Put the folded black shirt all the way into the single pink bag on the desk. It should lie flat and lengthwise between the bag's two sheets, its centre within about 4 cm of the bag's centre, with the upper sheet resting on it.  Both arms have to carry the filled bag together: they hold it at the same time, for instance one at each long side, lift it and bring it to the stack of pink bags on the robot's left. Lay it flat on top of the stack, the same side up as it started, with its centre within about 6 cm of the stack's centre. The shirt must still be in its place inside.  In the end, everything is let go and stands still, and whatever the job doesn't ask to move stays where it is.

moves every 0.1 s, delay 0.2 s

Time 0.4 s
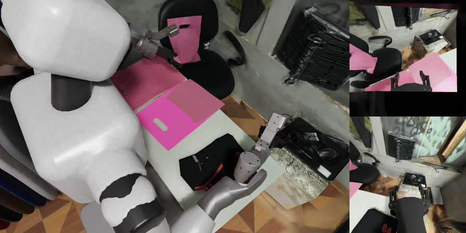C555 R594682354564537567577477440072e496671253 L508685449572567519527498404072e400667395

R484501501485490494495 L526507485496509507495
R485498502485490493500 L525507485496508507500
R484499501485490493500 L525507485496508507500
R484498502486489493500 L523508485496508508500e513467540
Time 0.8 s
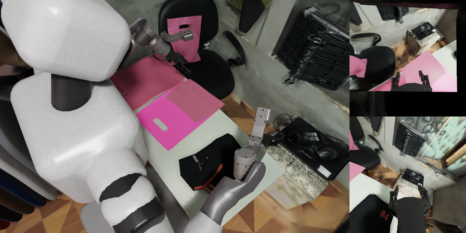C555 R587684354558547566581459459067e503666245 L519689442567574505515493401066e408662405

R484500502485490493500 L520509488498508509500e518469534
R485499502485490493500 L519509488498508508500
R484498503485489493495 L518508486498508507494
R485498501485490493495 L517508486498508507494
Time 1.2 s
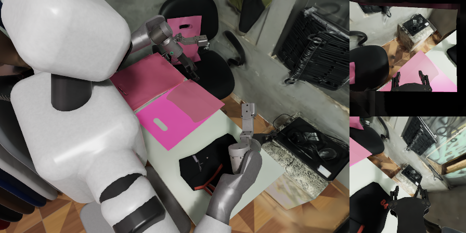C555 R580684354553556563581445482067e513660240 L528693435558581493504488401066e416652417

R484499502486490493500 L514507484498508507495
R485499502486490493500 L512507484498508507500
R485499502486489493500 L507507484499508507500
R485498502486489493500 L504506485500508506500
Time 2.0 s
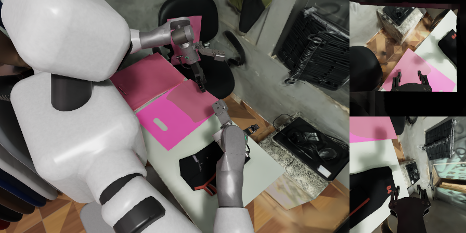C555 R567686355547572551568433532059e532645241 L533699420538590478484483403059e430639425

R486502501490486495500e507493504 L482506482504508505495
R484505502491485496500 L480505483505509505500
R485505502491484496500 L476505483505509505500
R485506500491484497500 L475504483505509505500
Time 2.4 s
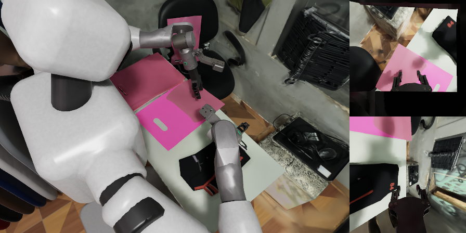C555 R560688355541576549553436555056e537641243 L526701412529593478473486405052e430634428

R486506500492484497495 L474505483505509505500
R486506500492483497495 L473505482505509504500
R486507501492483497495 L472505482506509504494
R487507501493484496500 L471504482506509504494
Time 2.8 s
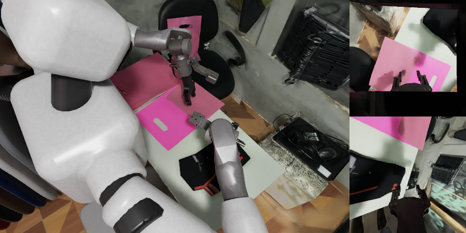C555 R553691356532581549535442574053e539637244 L516703405520596481462490408052e428627431

R486507500493484497500 L471504482505509504495
R485507500492483498500 L471504482505509504500
R486507501492483497495 L471504482506509504500e503479504
R486507502492483497495 L470504482506509504500e505479503
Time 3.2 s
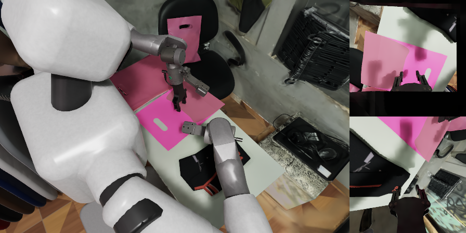C555 R546695355523586546512450586051e541635246 L504705397513598486451494413046e426620433

R486507501492483497500e510490512 L471504483506509504500
R487507502493483497500e510488513 L471504481505509505500
R487506502493483497500 L471504480505509505494
R486507501492484497500 L471504481505509504494
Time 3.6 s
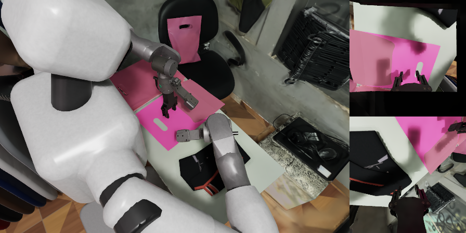C555 R540698356516590541488461591046e544633250 L492707389505600493442497419045e428614434

R492504501496491498500 L483502489503506502500
R493503502497492498495 L485502490503505502500e511489499
R491504500495489498495e508489513 L483503489504505502500e513490498
R491504501495489498500e509486514 L482502489503506503500
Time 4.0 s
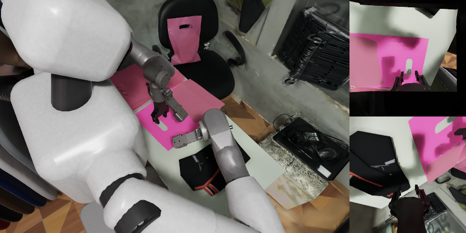C555 R535700356512593536471469590045e546631255 L483709383501600498435499424040e432611433

R498501502498494498500 L490501494501504502500
R497501501498495499500 L492501495501503501500
R496502500497494499500 L490502494502503501500e514486497
R496502501497495499500e505490509 L489502492502503502500e518482495
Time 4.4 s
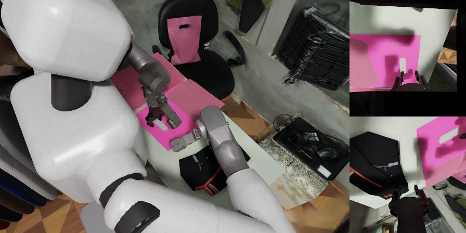C555 R533702356509594532460474588042e549628259 L479709381498600502431500428040e436608432

R496501501498496500500e506488508 L493500498503503501500
R499500501499496499500 L494501497
R498501500499496499500 L494501496501502501500e513486495
R497501501498497499500 L493501495501503501500e517482493
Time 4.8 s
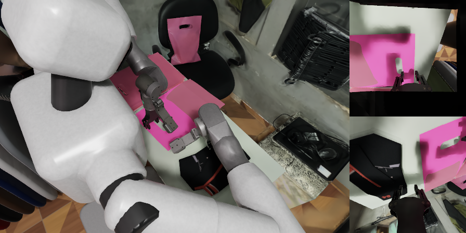C555 R531703356508595530454477586042e550626262 L475710378497600504428500430040e441604431

R498501501498497499500e504490509 L494500498502503501500
Re504489505 L496500499
R502499501 Le503495498
Le502495499
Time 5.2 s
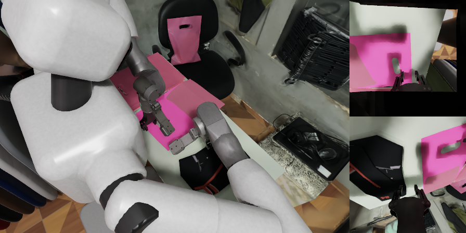C555 R530703356508596528450479584042e551624263 L473710377495600505427500432040e445600429

hold
hold
hold
R500503500 L500503499
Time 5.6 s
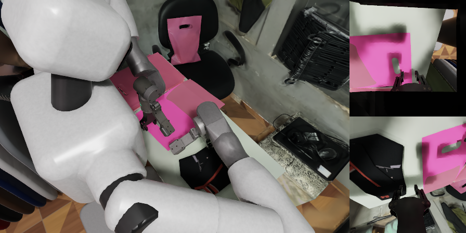C555 R530703356508596528450479584042e551623264 L473710377495600505426500432040e446600429

R499506499500501500500 L501506499
R499505498 L501505500
R498506498500501500500 L501505500e508493496
R499507499e502494503 L501507499e510493495
R498506498500501501500e503492504 L501505502
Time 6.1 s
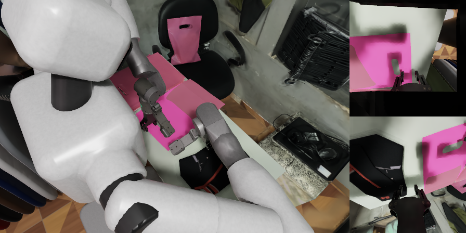C555 R530705356509596528452479585042e551623264 L473712376495600505426500432040e447600428

R501504499 L501505501
R501505499500502499500 L502506500
R500505499 L501505500
R498503499 L501506500
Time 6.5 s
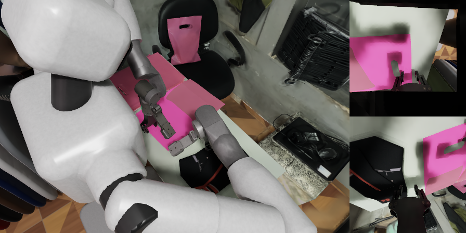C555 R530707356509595528454479586042e551622265 L474714376495600505426500432040e450600427

R499501499 L500507500
Re502492503 L500505500
Re503491503 L500505500
L501507501
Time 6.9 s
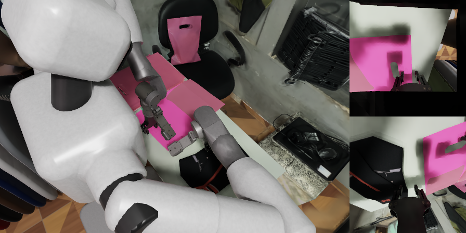C555 R529708355509596528454479586042e551622265 L474716376495600505426500432040e450601427

L500508501
L500508500
L500505500
L500500500
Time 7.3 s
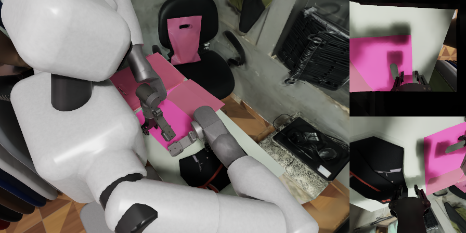C555 R529708355509596528454479586042e552621266 L474719376495600505426500432040e451602427

hold
L500499500
L500498500
hold
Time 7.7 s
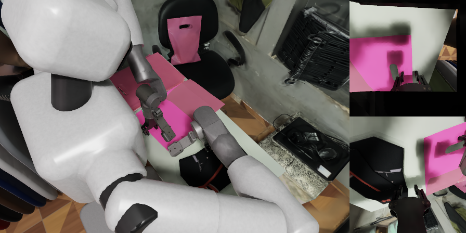C555 R529708355509596528454479586042e552620266 L474719376495600506426500432039e451603427

hold
R500506500 L501501501
R499511499 L501503501
R499513498 L502503501
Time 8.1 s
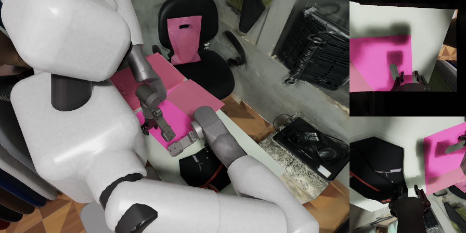C555 R529708356509595528454479586042e552621266 L474718376495600505426500432039e451602427

R499510498 L500503500
R500508499 L500503501500500500478
R500509499 L500502501500500500478
R500509499 L498502499499500500487
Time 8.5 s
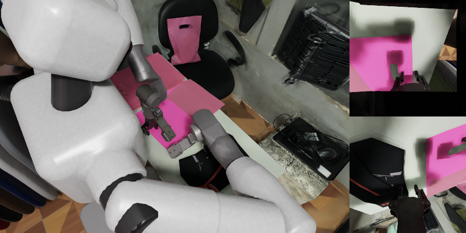C555 R529712355509596528454479586042e552622267 L475719377496600506426501433031e451603427

R500507499
R500507498499500501486 L500501500500500500482
R500507497499500501486 L500501500500500500482
R499505497499500500463 L500500500500500500492
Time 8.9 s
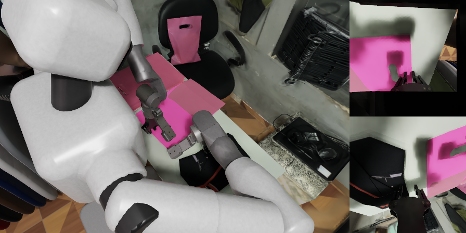C555 R529714356509595528454479586037e551623267 L474719376495600505426500432008e451603427

R498504498499500500469e501497503 L500500500500500500494
R499503499500500500483 L500500500500500500494
R501501499500500500491 L500500500500500500494
R501500499500500500491
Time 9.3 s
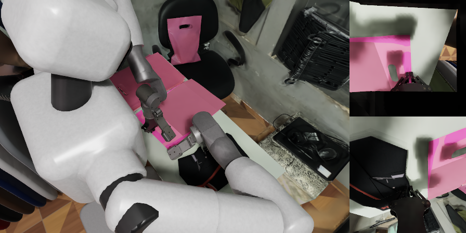C555 R529715355509596528454479586009e551623268 L474719376495600505426500433006e451603427

R501500499500500500491
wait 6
R500494500 L504485499
R500488500 L507471498499501501494
R500488501 L510473498
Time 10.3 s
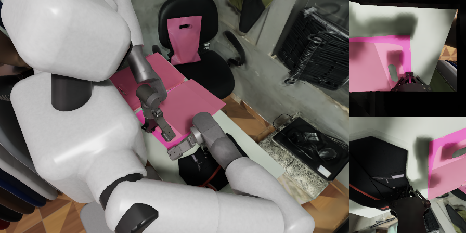C555 R529715355509596528454479586009e552622267 L474718376494600505426499432006e451601427

R501488501 L511472499499501500494
R501486500 L510467498e500468495
R500488501 L511473500500501499494e502468492
R500488500501499501491 L511473503500502500494
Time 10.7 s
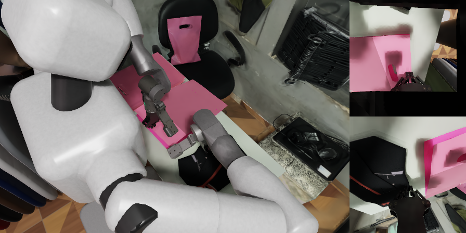C555 R529710354509596528454479586009e552620266 L477705375492600503426496433006e449593426

R501487499502499501491 L511469502498502502494
R502489500 L514473502
R501488499503498501491 L515473504499500501494e499469488
R501486498504497502491 L514469504498501503494e499463485
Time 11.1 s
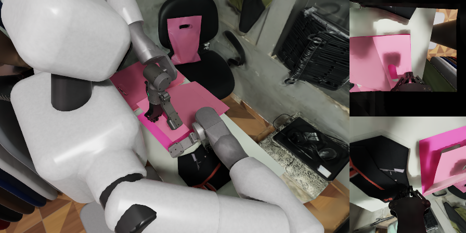C555 R529706354508595529453478586009e552618263 L480695375491600501424494435006e448582424

R502489498503499502491 L515474508
R502489497503498502491 L515475507498500502494
R502487495505497503491 L516470505496501504494e498474485
R503489496504498502491 L517475505e500472482
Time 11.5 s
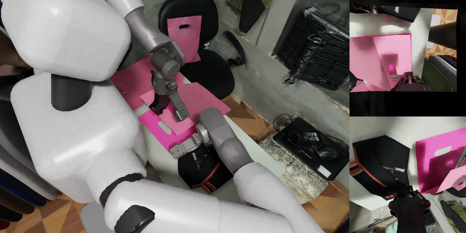C555 R530702352503594533451473583009e552615258 L484684376485599497424487437006e447572420

R503490495504497502491 L516476509499500502494
R503488494506496504491 L517472509496501506494
R504490494505498503491 L517477508497500504494
R504490494505498502491 L517479509497499503494
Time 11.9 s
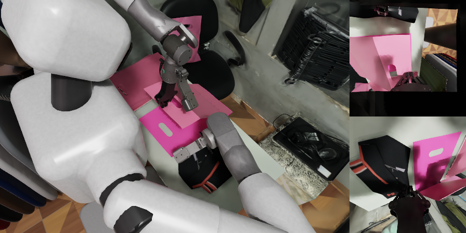C555 R530697350497592540448464578009e550613250 L490673378478597492424478439006e448564414

R503489494505496503491 L516478510496500505494
R505490494505497503491 L517479511497500504494
R504494498503499501491 L510488507
R503495498502499500491 L508490506499500502494
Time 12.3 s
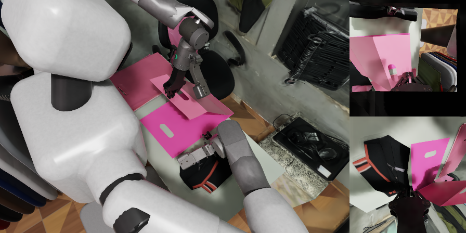C555 R531694347491589546447457573009e548611242 L496664381472595486426469440006e450561410

R501494498503498501491 L507489506498500503494e505503500
R502494498503498501491 L509490507498499502494e504504501
R502495498502499501491 L507492502497499502494
R502496499502499501491 L506494503
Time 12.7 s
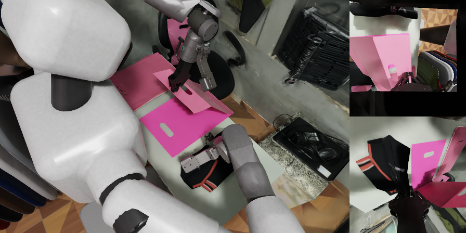C555 R532692345488587548446454570009e546610238 L499660384469594484427465441006e452561408

R502496499 L504495504499500501494
R502496499502499501491 L504495503499500502494
R502496500 L504495503
R503497500 L504495503499500501494
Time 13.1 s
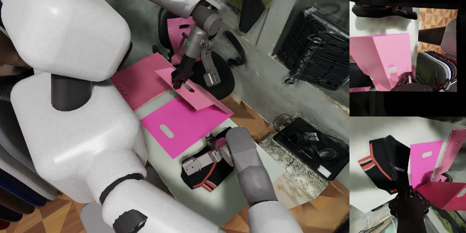C555 R532691344486586550446451568009e545609236 L501658385467592481428462441006e453561407

R501497501 L502497502
R501498501 L501498503
R500498501 L500499501
R500498501
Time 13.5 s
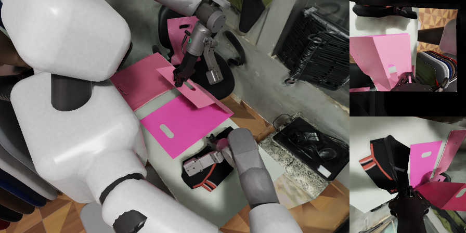C555 R533691344486586550446451568009e545609235 L502657386466592481429461442006e455560405

R500498502
hold
hold
hold
